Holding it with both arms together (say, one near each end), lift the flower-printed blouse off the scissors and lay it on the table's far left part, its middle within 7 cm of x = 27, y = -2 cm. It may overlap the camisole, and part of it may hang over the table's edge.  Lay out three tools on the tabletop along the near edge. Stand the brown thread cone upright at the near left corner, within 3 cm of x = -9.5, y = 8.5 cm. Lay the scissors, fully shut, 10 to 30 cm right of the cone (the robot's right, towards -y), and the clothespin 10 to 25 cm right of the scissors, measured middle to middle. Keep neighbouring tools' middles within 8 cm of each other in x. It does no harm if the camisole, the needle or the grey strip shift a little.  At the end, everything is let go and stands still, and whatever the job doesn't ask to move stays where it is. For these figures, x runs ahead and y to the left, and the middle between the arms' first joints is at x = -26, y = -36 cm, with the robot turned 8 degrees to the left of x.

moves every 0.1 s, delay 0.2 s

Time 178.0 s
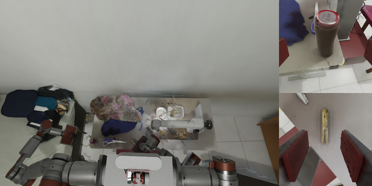C565 R483850296470592524564500577035e575808245 L375839302581558487484500401084e309759240

hold
hold
hold
hold
hold
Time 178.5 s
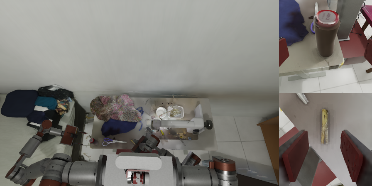C565 R483850296470592524564500577035e575808245 L375839302581558487484500401084e309759239

hold
hold
hold
hold
hold
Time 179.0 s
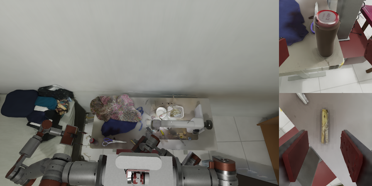C565 R483850296470592524564500577035e575808245 L375839302581558487484500401084e309759239

done
